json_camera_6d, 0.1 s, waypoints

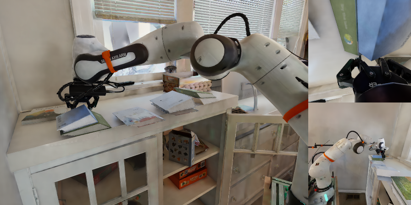R -333 47 809, -24 85 47, -88 1 -47, 54. Camera 277, -3 -96 -27
{"arm": {"position": [-0.333, 0.047, 0.809], "rotation": [0.407, 0.522, -0.749, -0.882, 0.012, -0.471], "gripper": 0.054}}

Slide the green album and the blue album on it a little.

{"arm": {"position": [-0.324, 0.064, 0.752], "rotation": [0.477, 0.487, -0.732, -0.859, 0.083, -0.505], "gripper": 0.055}}
